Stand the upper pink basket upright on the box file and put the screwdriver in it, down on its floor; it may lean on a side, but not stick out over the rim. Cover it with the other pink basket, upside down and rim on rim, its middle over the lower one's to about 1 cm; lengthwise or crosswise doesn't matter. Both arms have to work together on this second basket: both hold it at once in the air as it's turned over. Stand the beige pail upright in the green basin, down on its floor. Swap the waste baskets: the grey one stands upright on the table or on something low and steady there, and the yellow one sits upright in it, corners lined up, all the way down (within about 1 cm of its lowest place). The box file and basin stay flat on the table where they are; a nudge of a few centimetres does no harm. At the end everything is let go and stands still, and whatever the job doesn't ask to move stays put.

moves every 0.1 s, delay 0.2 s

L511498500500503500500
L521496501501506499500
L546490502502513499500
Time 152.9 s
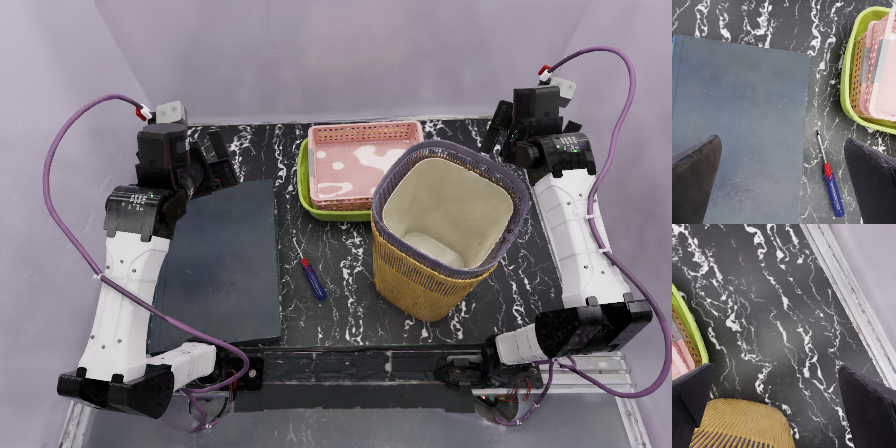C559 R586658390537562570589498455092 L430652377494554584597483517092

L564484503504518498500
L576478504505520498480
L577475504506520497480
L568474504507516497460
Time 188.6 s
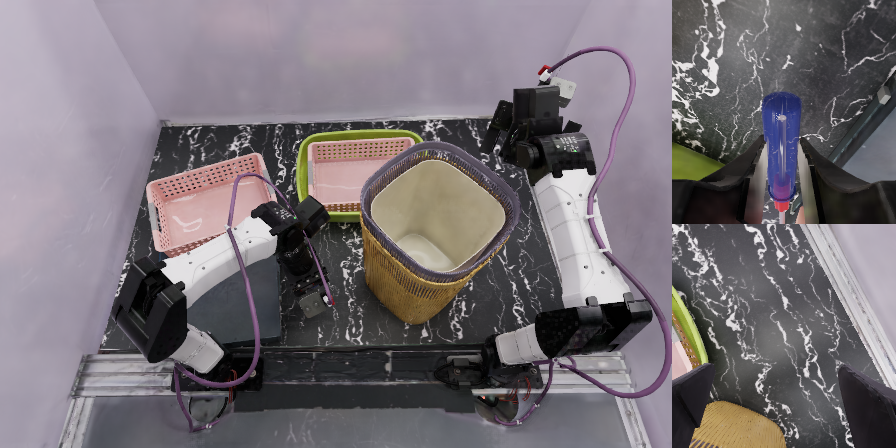C559 R586658390537562570589498455092 L479712349522597487410515460023

L501502499
L501502500
L501502500
hold
L500502499
L491494505503495504490
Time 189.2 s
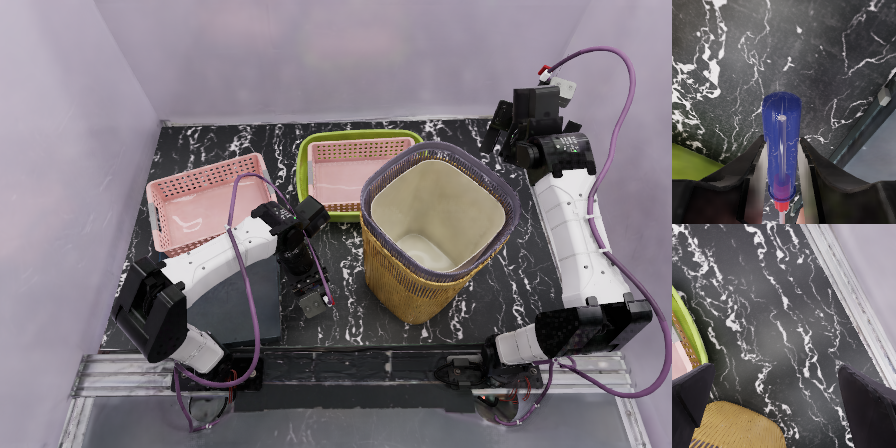C559 R586658390537562570589498455092 L479712349523596486410515459023

L482485511506490508490
L470467526511480511490
L460448540516471513490
L454442550515463510490
L447447552511458507490
L444459551505455504490
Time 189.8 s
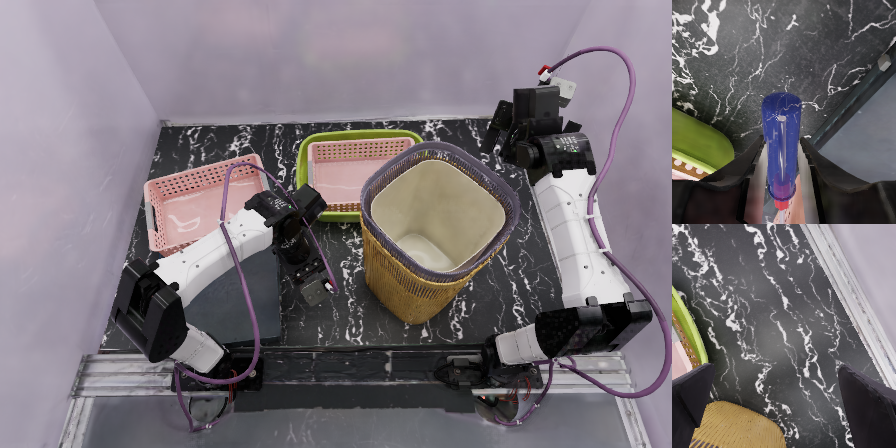C559 R586658390537562570589498455092 L475704356519598497416515447024

L445472550500455502490
L449483549496455499490
L451487548495456496490
L449492547495455494490
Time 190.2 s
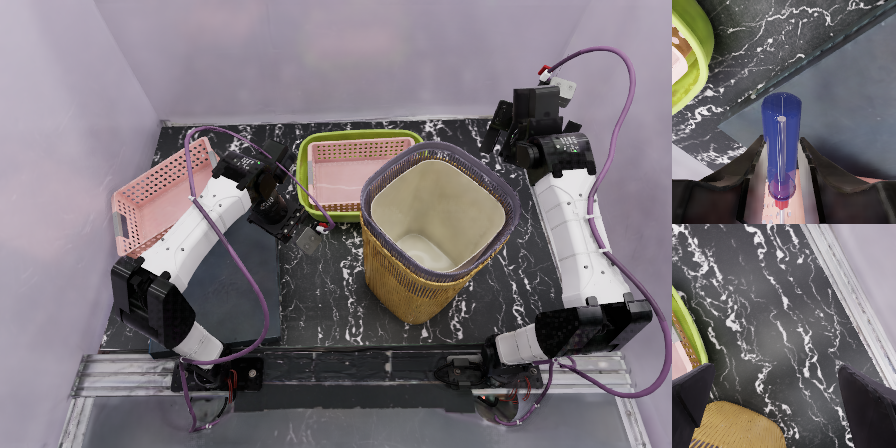C559 R586658390537562570589498455092 L461691375518598511445519418024

L438497545493451495490
L432511540491451497490
L442518539493458496490
L467530528498473498490
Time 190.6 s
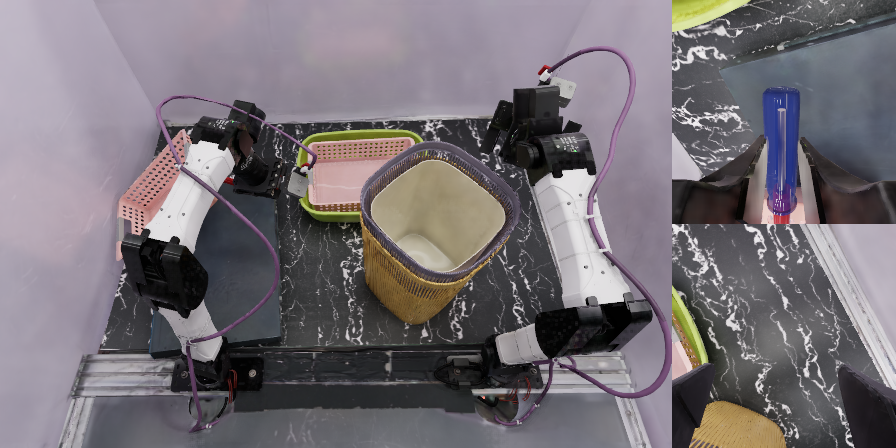C559 R586658390537562570589498455092 L449687393524596517483522404024

L483537520502486499490
L493544512504493500490
L496547510505496501490
L496537512507497501490
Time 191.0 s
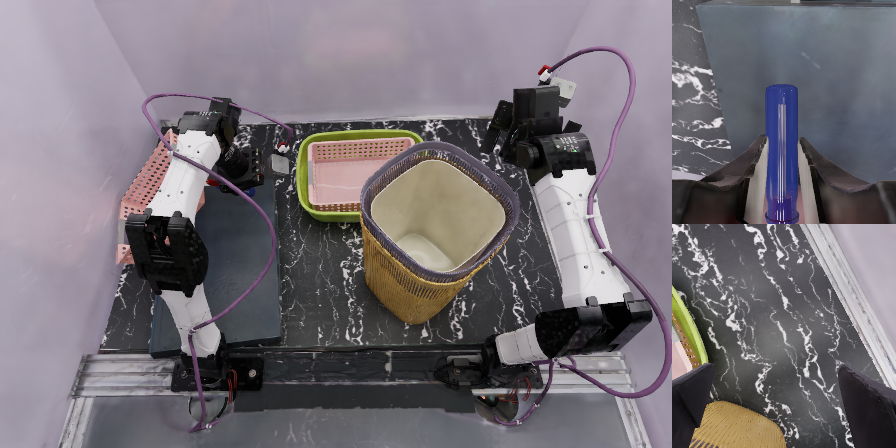C559 R586658390537562570589498455092 L438698400521597515509513401023

L496528514509497501490
L496520515509498501490
L496518513508498501490
L496520510505498501490
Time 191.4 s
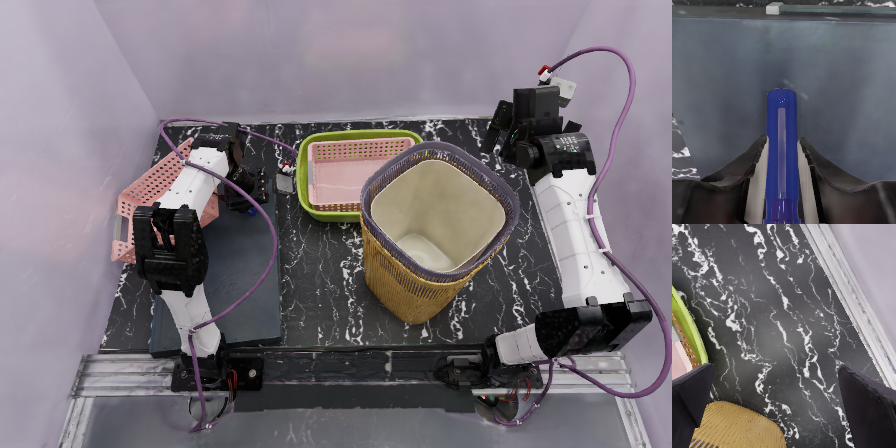C559 R586658390537562570589498455092 L438712398521597512510510401023

L496523508502498501490
L496523508
L496523507
L496523507
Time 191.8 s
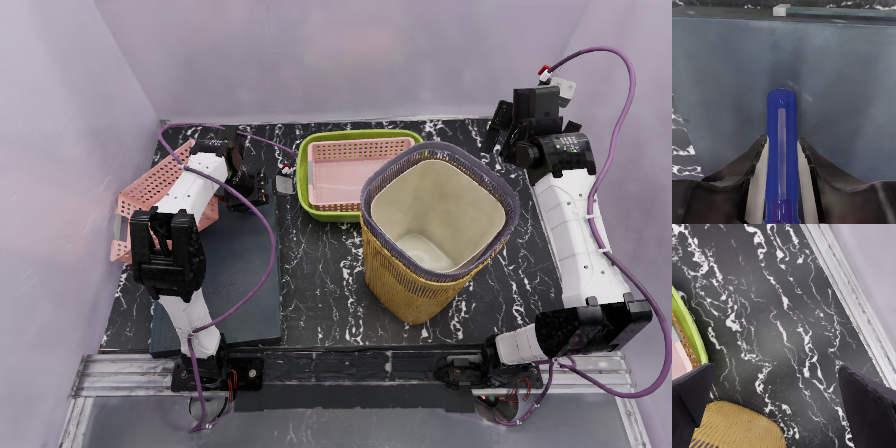C559 R586658390537562570589498455092 L438712399521596517510515402023

L496523507
L495523507
L495523507
L496523507
L496523507
L496523507
L495523507
L495523506
L496523507
L495523507
L500500500500500500490
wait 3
L502500501500501499490
L505500501501502497490
L510499501502504495490
L516498500503506492490
L522496500504509489490
L525495499506510487490
L528494499506511486490
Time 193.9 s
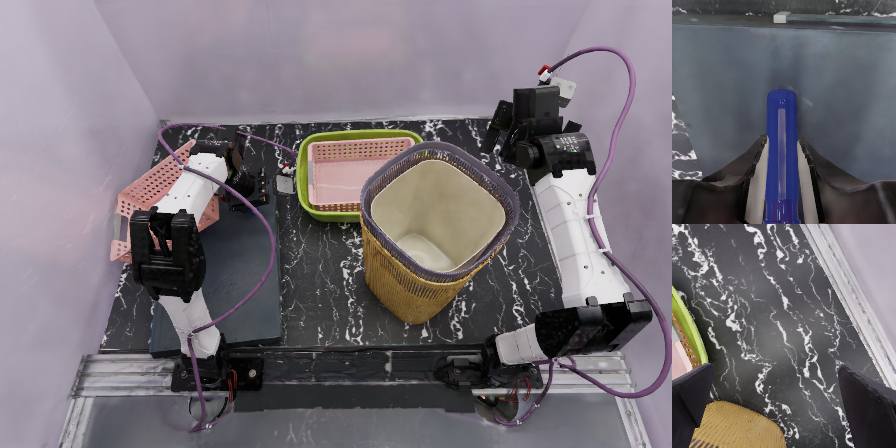C559 R586658390537562570589498455092 L440712399526595517509515401023

L529493499507511486490
L529492500507511486490
L529491500508511486490
L529490500508511486490
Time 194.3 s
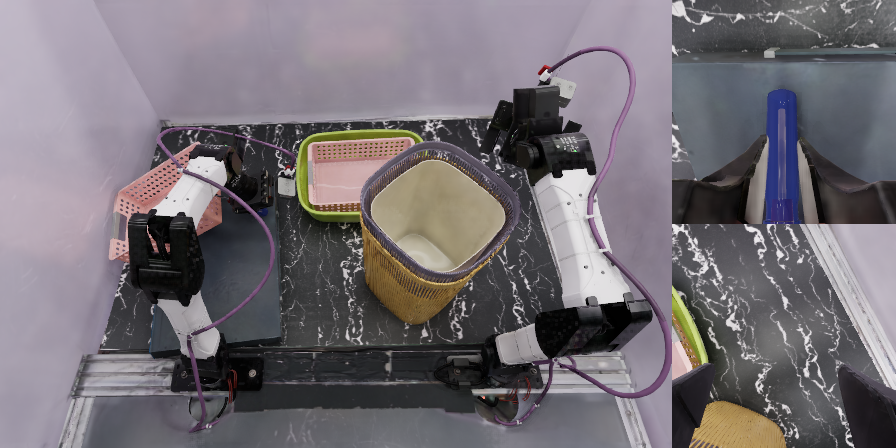C559 R586658390537562570589498455092 L445712397537592516504516401023

L529489499508511486490
L529488499508511486490
L529486498509511485490
L529486497509511485490
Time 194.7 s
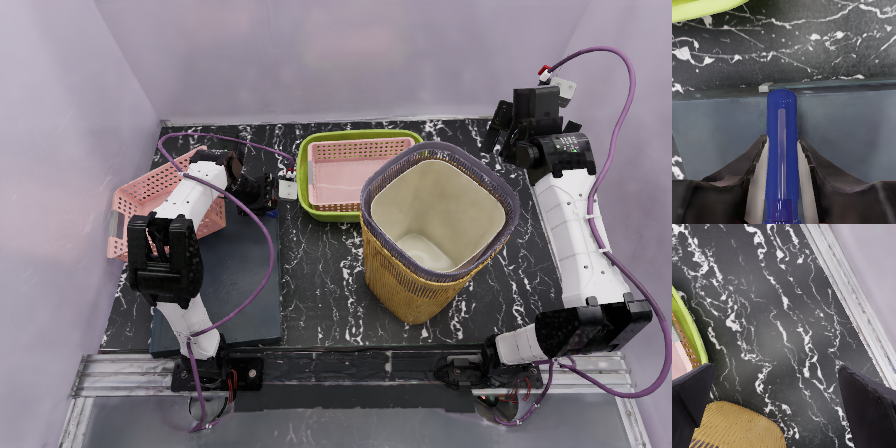C559 R586658390537562570589498455092 L451712396549586514498517402023

L529484497509511485490
L529483498509511485490
L529484497508511484490
L528485495508511484490
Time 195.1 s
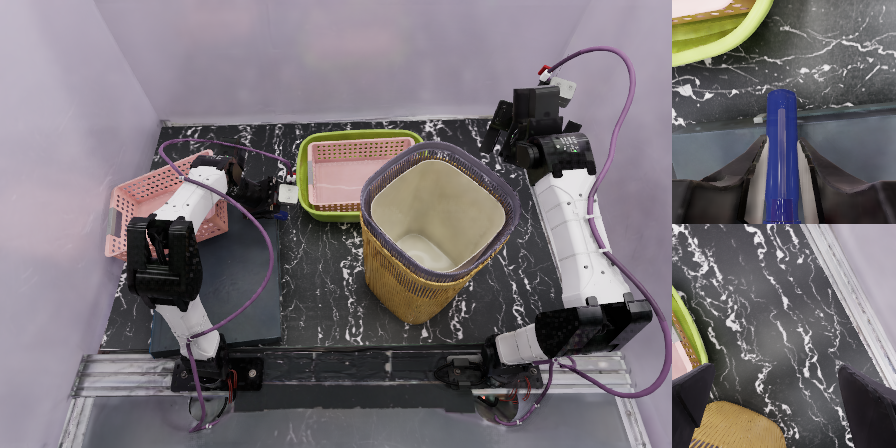C559 R586658390537562570589498455092 L456712394560579511493519402023

L527485494507511484490
L526485493507511484490
L525484493507511484490
L524486492507511483490
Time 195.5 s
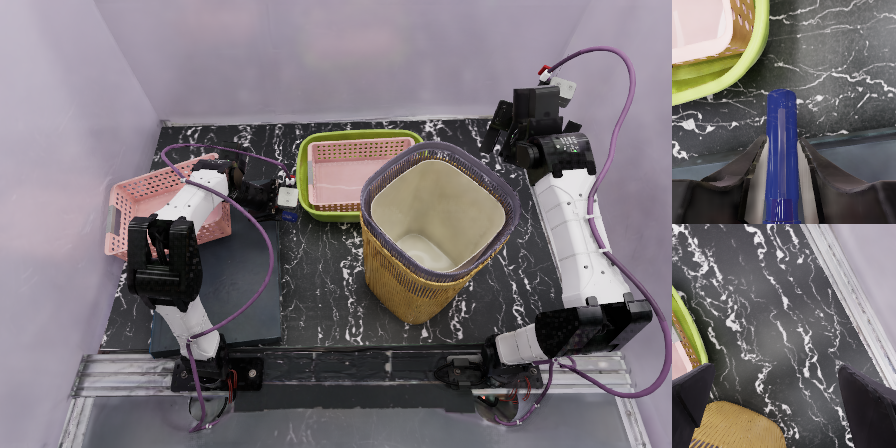C559 R586658390537562570589498455092 L462712391570571507488522403023

L523486491506511483490
L521487491505511483490
L520488490505511483490
L518492490503510483490
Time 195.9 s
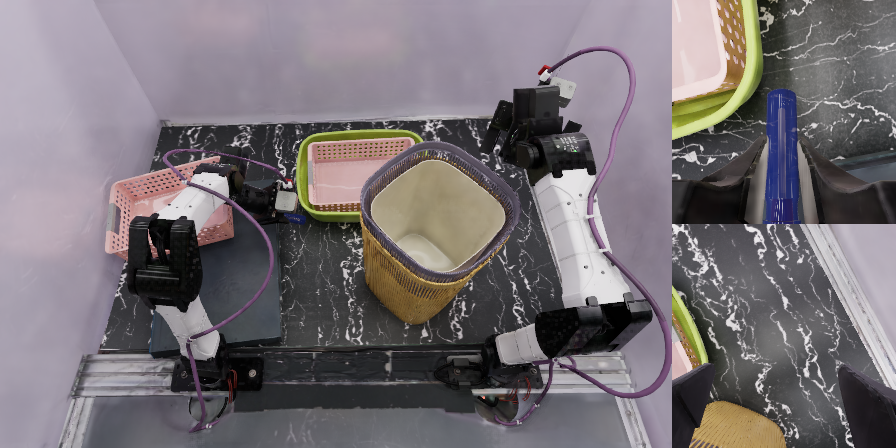C559 R586658390537562570589498455092 L466710389579561502483525405023

L515497488501509484490
L515502490499507487490
L515506491498505490490
L518504490498503493490
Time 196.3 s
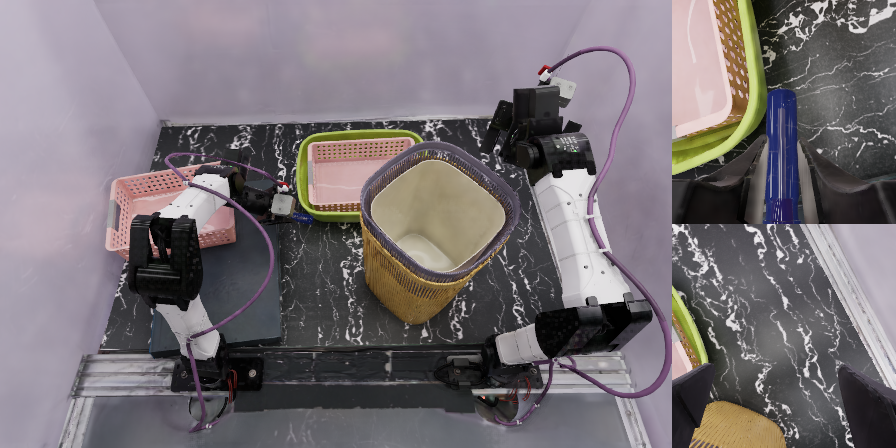C559 R586658390537562570589498455092 L470708387586551497478531408023

L522502490499502494490
L521499490500502495490
L520494490500502496490
L514489495502501496490
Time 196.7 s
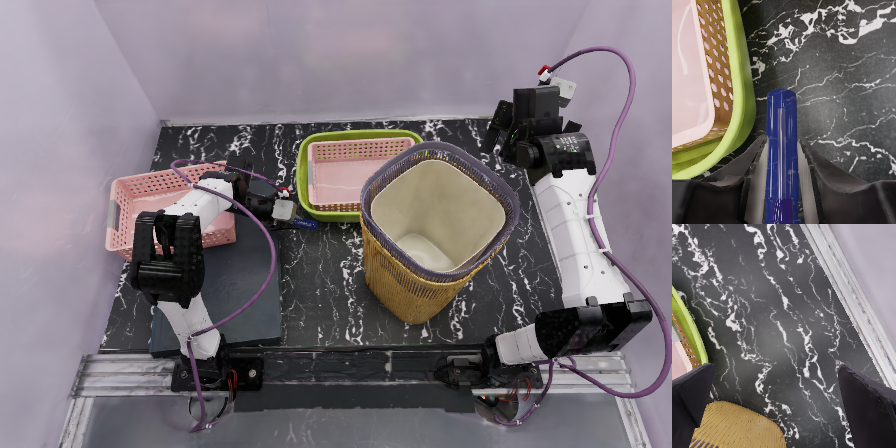C559 R586658390537562570589498455092 L473712384588548494478529407023

L510487497502500496490
L507488498502500496490
L506490497502501496490
L506491497501501496490
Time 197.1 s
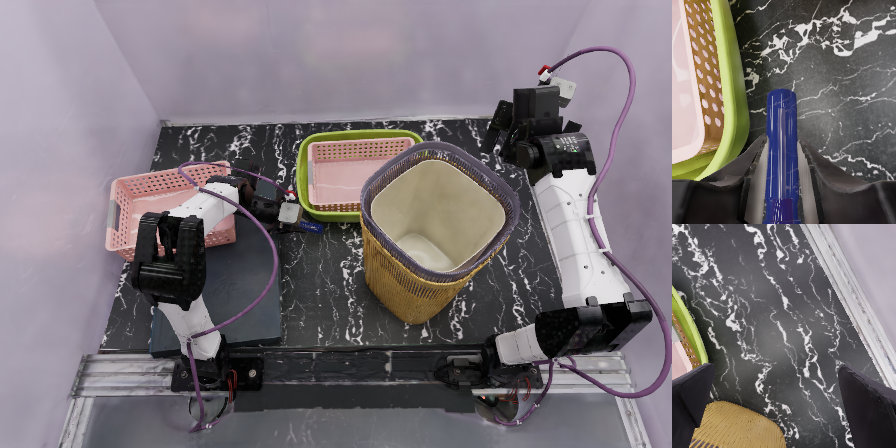C559 R586658390537562570589498455092 L476712383588547494478529407023

L506491496501501496490
L506491497501501497490
L505492498501501498490
L503495499
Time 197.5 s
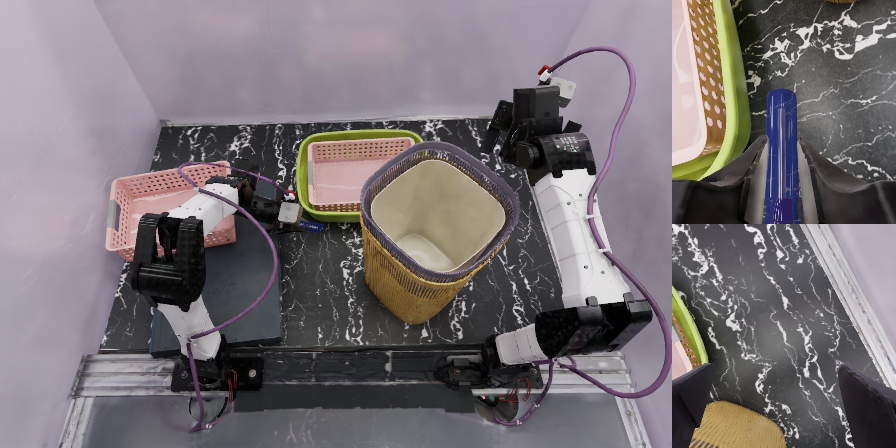C559 R586658390537562570589498455092 L476711383588546494478529407023

hold
hold
hold
L499494499499500500490
